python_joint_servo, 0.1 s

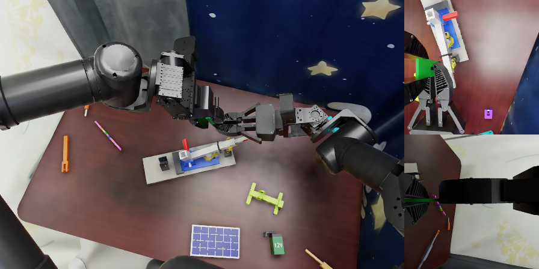R joints -110 -24 147 -82 -101 -41 53, 463 53 215, -21 95 -22, 97 22 4, 3. L joints -134 41 -125 -104 -162 25 56, 448 69 256, 12 -33 -94, 19 -92 35, 25. Camera 148 14 969, 35 9 -93, 26 -97 0
right.servo_j([-1.917, -0.412, 2.567, -1.438, -1.766, -0.716, 0.919])
right.gripper.move(0.003)
left.servo_j([-2.339, 0.719, -2.174, -1.814, -2.825, 0.437, 0.976])
left.gripper.move(0.025)

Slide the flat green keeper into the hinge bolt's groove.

right.servo_j([-1.918, -0.413, 2.567, -1.440, -1.766, -0.715, 0.920])
right.gripper.move(0.017)
left.servo_j([-2.342, 0.720, -2.176, -1.819, -2.825, 0.435, 0.975])
left.gripper.move(0.000)
